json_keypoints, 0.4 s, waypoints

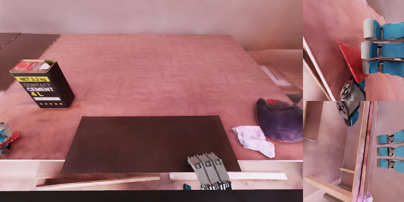R 284 -154 10, 70 9 -71, -67 40 -62, 70, tips -101 -54 142, -118 -138 144, -92 -157 141, -65 -174 139. L 427 606 29, 45 0 -89, 88 13 45, 0, tips -98 74 130, -79 83 108, -49 88 90, -24 103 80. Base. Head 0 47. Camera 128 1 603, 68 -1 -73, -1 -100 1
{"right": {"points": [199.8, -165.1, 94.4, 314.4, -172.4, 37.6, 253.9, -136.3, -18.1], "thumb": [-100.7, -54.2, 142.5], "index": [-117.7, -138.2, 144.2], "middle": [-92.1, -157.1, 141.5], "ring": [-65.1, -173.8, 138.6]}, "left": {"points": [372.4, 606.3, 136.4, 435.6, 607.0, 33.9, 417.9, 604.4, 25.0], "thumb": [-97.8, 73.9, 129.9], "index": [-79.4, 83.1, 108.3], "middle": [-48.6, 87.8, 90.1], "ring": [-24.1, 102.5, 80.0]}, "base": [0.0, 0.0, 0.000], "head": [0.000, 0.819]}

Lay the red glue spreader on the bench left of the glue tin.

{"right": {"points": [200.0, -165.0, 94.6, 314.9, -172.8, 37.8, 253.3, -135.9, -18.5], "thumb": [-100.6, -54.4, 142.4], "index": [-117.6, -138.0, 144.2], "middle": [-91.9, -156.8, 141.4], "ring": [-65.1, -173.9, 138.6]}, "left": {"points": [366.4, 608.3, 138.4, 452.9, 612.4, 47.8, 388.6, 603.1, 15.1], "thumb": [-100.0, 63.3, 136.9], "index": [-99.9, 116.4, 135.6], "middle": [-73.2, 132.0, 133.9], "ring": [-44.2, 142.9, 127.5]}, "base": [-0.3, 0.0, 0.001], "head": [0.000, 0.817]}
